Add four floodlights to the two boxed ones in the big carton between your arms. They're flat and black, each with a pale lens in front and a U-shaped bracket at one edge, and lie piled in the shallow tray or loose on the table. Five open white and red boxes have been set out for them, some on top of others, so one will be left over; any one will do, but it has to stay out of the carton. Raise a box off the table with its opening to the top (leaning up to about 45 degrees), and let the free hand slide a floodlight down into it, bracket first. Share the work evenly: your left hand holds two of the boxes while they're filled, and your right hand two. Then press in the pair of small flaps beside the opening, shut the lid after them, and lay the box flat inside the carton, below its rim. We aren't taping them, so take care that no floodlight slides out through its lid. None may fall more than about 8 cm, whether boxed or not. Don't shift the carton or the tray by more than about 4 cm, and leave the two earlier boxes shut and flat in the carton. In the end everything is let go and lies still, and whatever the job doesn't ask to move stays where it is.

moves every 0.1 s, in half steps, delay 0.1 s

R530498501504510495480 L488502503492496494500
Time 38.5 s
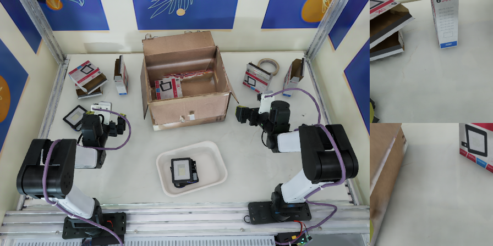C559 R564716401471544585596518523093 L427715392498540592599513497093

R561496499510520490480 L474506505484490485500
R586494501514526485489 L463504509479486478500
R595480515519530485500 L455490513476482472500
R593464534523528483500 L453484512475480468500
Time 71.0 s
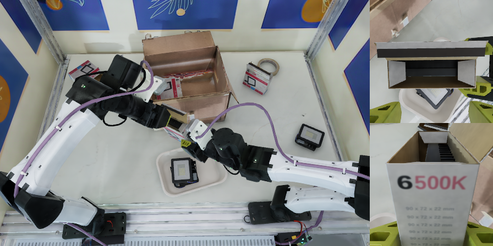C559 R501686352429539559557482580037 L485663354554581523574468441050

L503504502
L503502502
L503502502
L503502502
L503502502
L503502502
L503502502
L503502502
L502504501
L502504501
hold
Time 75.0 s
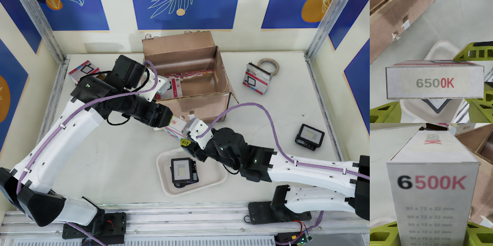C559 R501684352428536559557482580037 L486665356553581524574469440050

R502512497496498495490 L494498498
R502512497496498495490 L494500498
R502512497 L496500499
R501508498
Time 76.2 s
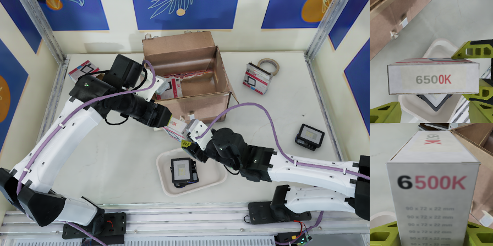C559 R501686352429539559556482581037 L486664355555581522573467440050

R558502500493488469490 L524548486521526509540
R571482512493488457490 L530566478525532510523
R569470518495484448490 L533562477532534507500
R548488507496484454490 L526534492532524502500
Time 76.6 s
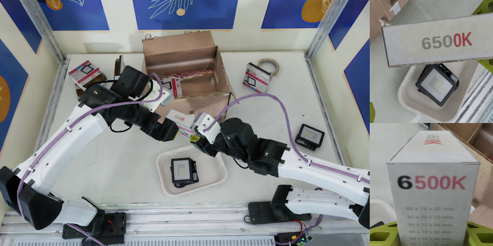C559 R509681355433546558554478581037 L487675351553583517567471432092

R537498508496484454490 L522516502531518499500
R527504514497484452490 L519508508528514499500
R522486530498486453490 L519516502526514500500
R516484528501488463490 L514514501520512500500
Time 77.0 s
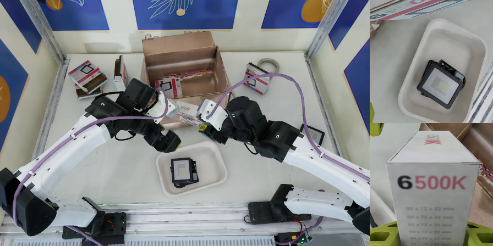C559 R515672360439556556547468582037 L489681349553583518560477423093

R510484533503490464490 L515518497522516502500
R506488538502490461490 L518520494526520502500
R504482554505494458490 L520530488528526504500
R504490546504494465490 L518522494526522502500
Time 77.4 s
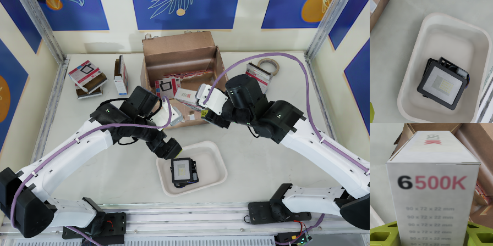C559 R516662368446561558539458582037 L491687345553583516552483416093

R504496551505494464490 L516512499523516503500
R503502561506496459490 L514506501522514502500
R497498576507496455490 L514508498519514502500
R499508563505496461490 L511508499517510501500
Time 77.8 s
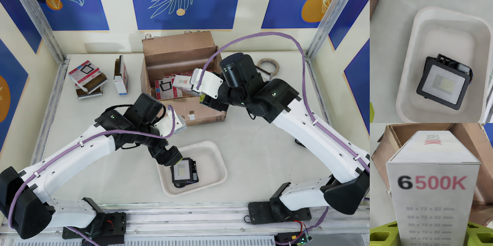C559 R514656376451564559532450580037 L492690344553584516546488412093

R502518565506496459490 L511506499517510501500
R503530571504496455490 L512506497517510501500
R498530587506496454490 L512508497519512502500
R499534573503498460490 L511504499517510501500
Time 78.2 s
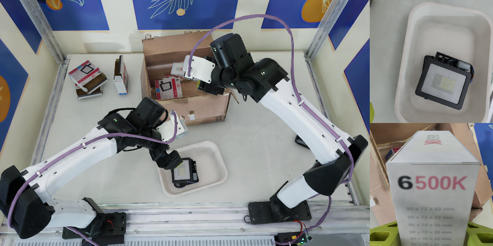C559 R512652387458566562523442578037 L493692343552584515541491409093

R506552568501498460490 L510506500517510501500
R510562569500498457490 L512508501517512501500
R507566582499498456490 L512512497516514502500
R508566572498500460490 L511510499516512502500
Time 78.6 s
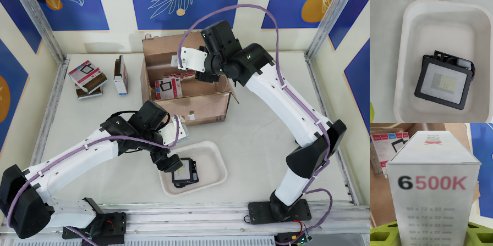C559 R511654398466569564513436576037 L493694342552584515536494407093

R510574569498502463490 L511514499515512504500
R514580564497502465490 L511520499515512504500
R514582574499502466490 L512524497514512505500
R511576567501502470490 L513522500512510504500
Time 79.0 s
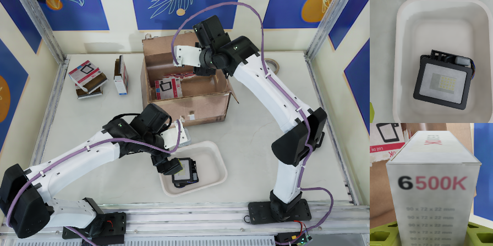C559 R511661409475572565505434575037 L494696340551585514530498405093

R515588555498504470490 L513522500512510504500
R517592546496502472490 L513526500512510504500
R517606546494504472490 L512532497512512507500
R519610540491504473490 L511528499511510506500
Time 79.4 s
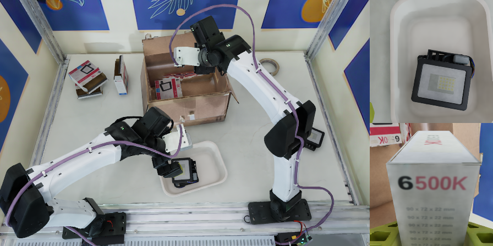C559 R513668416481574565499434575037 L495699339551585514525501403093

R522626537486504472490 L511526499511512506500
R524630534486504472490 L511526499511512506500
R526634535488504473490 L514530495512512507500
R524620531490504474490 L511528496511510506500
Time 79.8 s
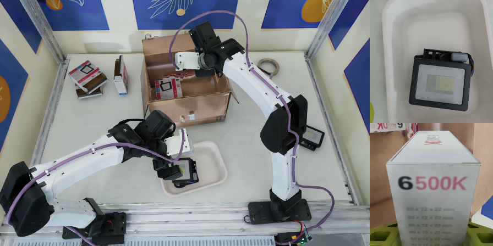C559 R515679421487577563495436577037 L496701338550586513519503402093

R524624528491504475490 L510528497509508505500
R522626524492502478490 L509526502510506503500
R523636523492502478490 L510528500509506505500
R522622520490504480490 L510524500508506503500
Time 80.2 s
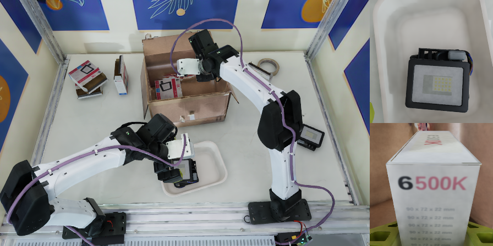C559 R517690424492579561492438578037 L496704337549586512515505401093

R521622519492504481490 L510526500508506503500
R517616513494502485490 L508526499509506502500
R517612511494502485490 L508528499508508503500
R515596507493502487490 L508522499508506503500
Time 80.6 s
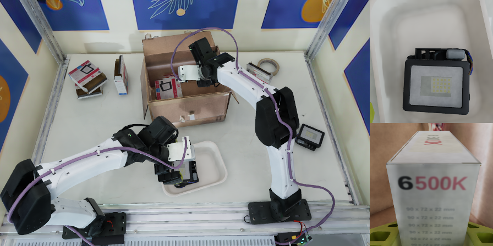C559 R518701427494579560491439579037 L496706336549586512512506401093

R515590504493502487490 L510520503509506502500
R514586498493500487490 L509520502509506502500
R514588495490500487490 L507522501509506502500
R515590494488500486490 L509522502509504502500
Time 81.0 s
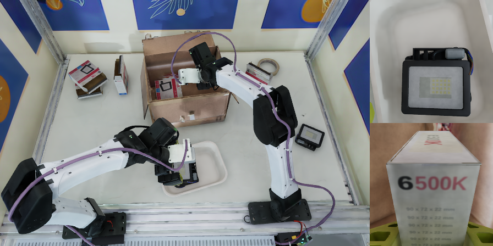C559 R518706429494579561491439578037 L497708336549586512510508401093

R515578491490502487490 L509518502507504501500
R513566487489502489490 L508514503507504501500
R511554486489500489490 L506512502507504501500
R508546486490500490490 L506514502506502502500
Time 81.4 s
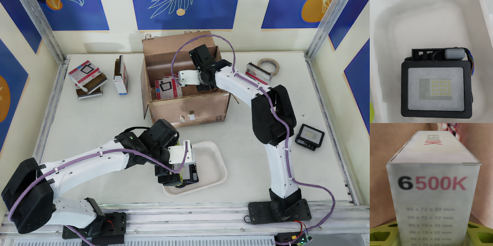C559 R518709429494579561491439578037 L497708336550586512508509401093

R507542485490500490490 L504514501506502502500
R507544485490500490490 L504510501
R507544485490500490490 L503506502
R507544485490500490490 L502502504
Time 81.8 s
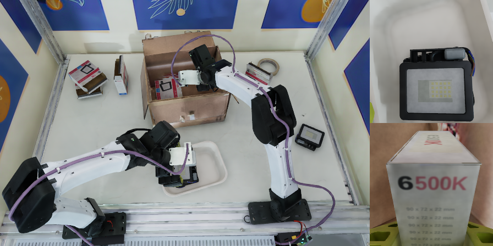C559 R518709429494579561491439578037 L497710336549586513506511401093

R508544486490500490490
R508544486490500490490
R508542486490500490490
R510542487490502490490
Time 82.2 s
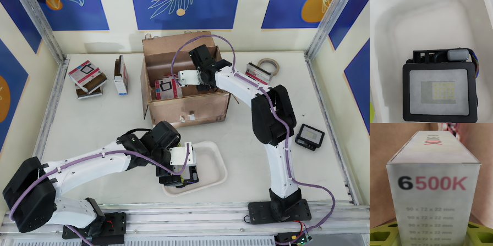C559 R518709429495579561491439579037 L498710336549586514507512401093

R511536489492502491490
R511524489493502492490
R509510492
R502500497
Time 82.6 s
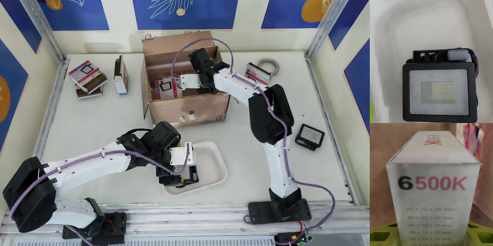C559 R520714428498582558489442581037 L498710336549586514507512401093

hold
hold
hold
R497496500
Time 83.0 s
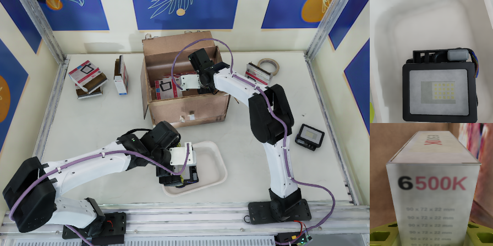C559 R520714428499582557489443581037 L498710336549586514507512401093

R497496500
R497496500
R497496500
R497496500
R497496500
R503500500498500499520
R506504499497502498520
R505518484483502499537
R503528467470502499524
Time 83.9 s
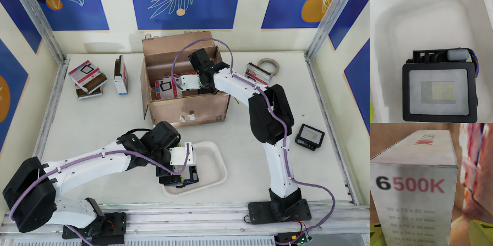C559 R520714428500582557489443582061 L498710336549586514507512401093

R504542452454502497527
R506556436441502497515
R506564431434502497508
R507564422430502496500
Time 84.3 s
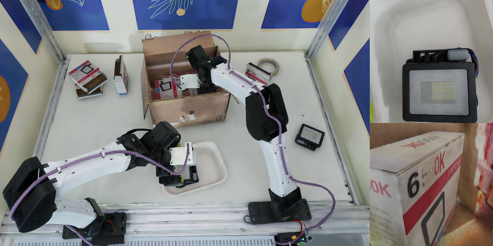C559 R520716425502589545488455589093 L498710336549586514507512401093

R505552438444502497500
R505540451457502500500
R509512462472502501500
R511488470479502501500
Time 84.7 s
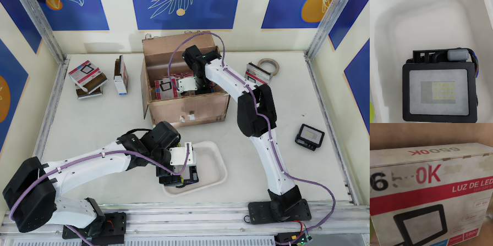C559 R519722420504596527487473596093 L498710336549586514507512401093

R501458483492504504500
R491444488501506506500
R487438490506506505500
R491444488506506502500
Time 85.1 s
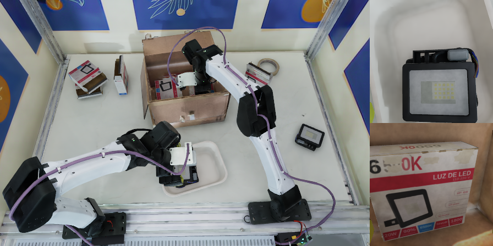C559 R518715422502596530489471595093 L498710336549586514507512401093

R484432505517508511500
R482424524528510519500
R499408534536514525500
R513390545544518532500
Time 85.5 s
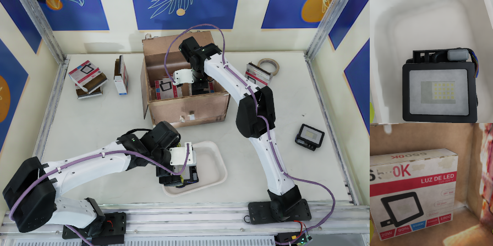C559 R515710423500593536493464593093 L498710336549586514507512401093

R514398541538516529500
R515390537537514534480
R519390530536512538480
R519412518527510534489
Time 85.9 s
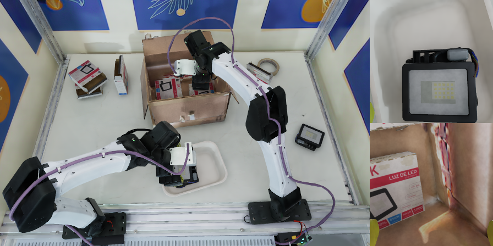C559 R515698427492585551502449586079 L498710336549586514507512401093

R522402507530506536500
R521392499531504539500
R528392486529500541500
R533386480529500541500 L500508497504496505500
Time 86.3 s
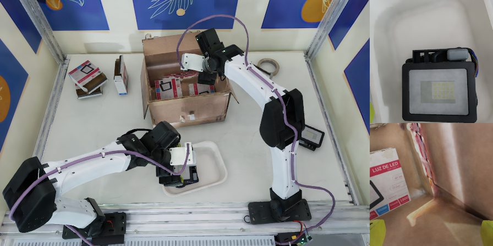C559 R520689426486578561512440579074 L498710336549586514507512401093

R539390472529498541500 L498516496508490509500
R541400463526496538500 L497524498513484513500
R529418469521494532500 L495520509514482511500
R528428464519490530500 L500516513515482509500
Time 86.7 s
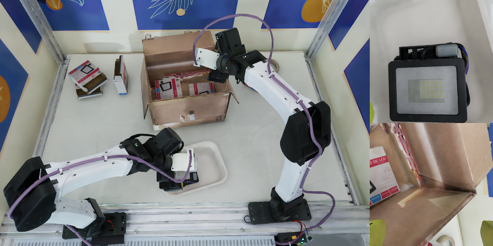C559 R528677421478568570522434572074 L497713332544589515505514401093

R533438455518488529500 L505512514518482506500
R542444439518486529500 L508514506519486508500
R530442455517488523500 L509510512518486503500
R527442452520486526500 L508506522511488499500
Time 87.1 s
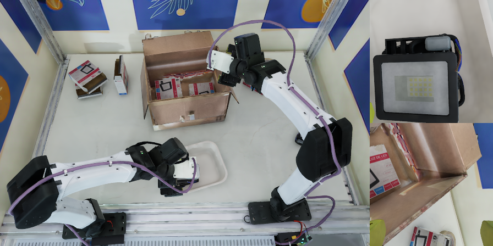C559 R536672414471562572527433569074 L497717330537591519505519402093

R526452447519482528500 L508506532508490493500
R541468431516482528500 L510508533505494491500
R526462450516484522500 L511504529505496491500
R524468453517482531500 L509502527505496491500
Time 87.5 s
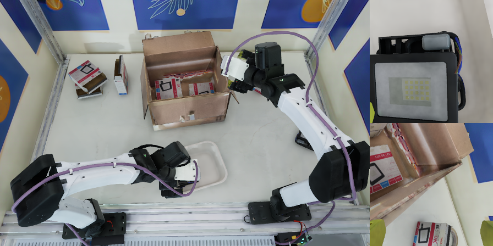C559 R544669405464556575533433566074 L497720330536591521506520402093

R527482452515482537500 L511504521505498491500
R541504443509484540500 L510508520503498492500
R539510462502486542500 L509508525503498492500
R531512483501486544500 L509506527502498494500
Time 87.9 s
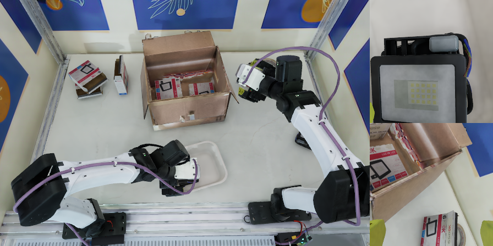C559 R552672399457550575541436566074 L497721332538590522506521402093

R531524499498488544500 L508506529
R535534507494490544500 L510500533504500495500
R538538517491492544500 L513492538505500494500
R537534521491494541500 L517486541508500493500
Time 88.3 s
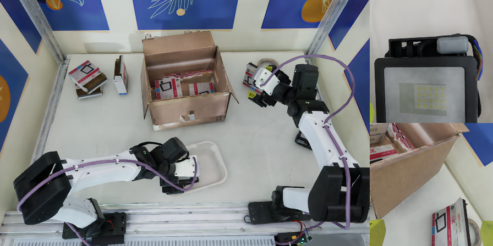C559 R562678400450544575553447567074 L497722334538590521506520402093

R539526528493494538500 L513488535502498494500
R542518530497494536500 L513486533498498493500
R547514537499496534500 L512486530493498492500
R529496525502494527500 L513484525495498494500
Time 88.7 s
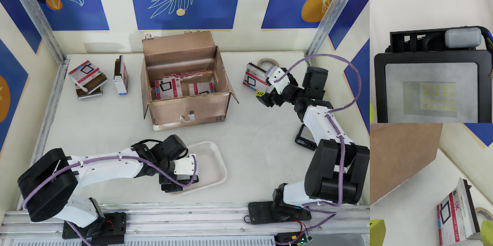C559 R573688406447542573564464567074 L496724336537591518506517402093

R527494524503494525500 L513484523495498494500
R533498526505496526500 L511486521495498494500
R549516531499498530500 L512486524492498494500
R541516522498498526500 L512486524495498494500
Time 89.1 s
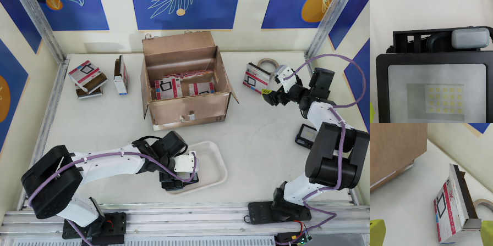C559 R578692410446540574569472566074 L496725337537592515506513401093

R538516519499496527500 L511490521494498495500
R538514519502496527500 L508492519494498495500
R546522523501498528500 L508496516494500495500
R539520515499498524500 L508494516495500496500
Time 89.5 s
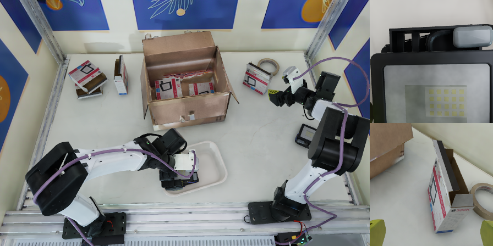C559 R587700414445539574575483564074 L496727337537592510506508401093

R528514509501496521500 L509492512494498495500
R521508506504494518500 L510494510494498495500
R519510505504494518500 L508496509494496495500
R517512501502494517500 L507498508492496497500
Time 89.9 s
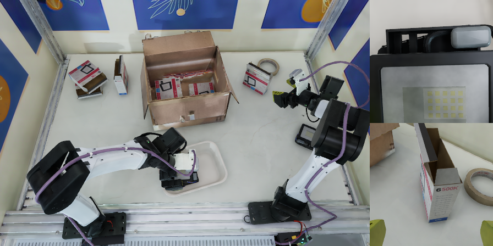C559 R592706416445538574578491562074 L496727337538592508505506400093

R513506500503494515500 L508498506492496497500
R510498500505494514500 L508498506491496495500
R508496499505494514500 L506500505491496495500
R508496499505494514500 L508500503490496497500
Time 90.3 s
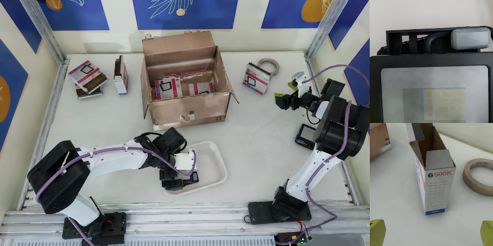C559 R595710416444537574579496561074 L497727336538592507505506400093

R510498497505494514500 L506502502491496498500
R508500499503494512500 L505502504491494498500
R505496496504494511500 L502502504491494498500
R502492497505492509500 L501500506494494498500
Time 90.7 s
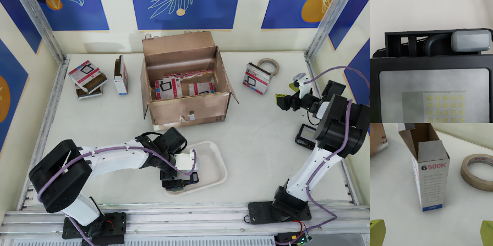C559 R597713417444537574580498560074 L497727336538592505505503400093

R499488494505492509500 L502496507494494498500
R498488496505492509500 L502494507495494496500
R498488496505492509500 L502494507495494496500
R498488496505492509500 L502494507497494498500
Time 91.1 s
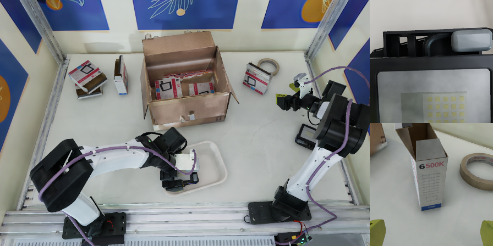C559 R597713417444537574580498561074 L497728336539592504505502400093

R498490496505494509500 L501496508
R496492495505494506500 L501496508
R495494496502496504500 L501496508
R495498496 L501496508
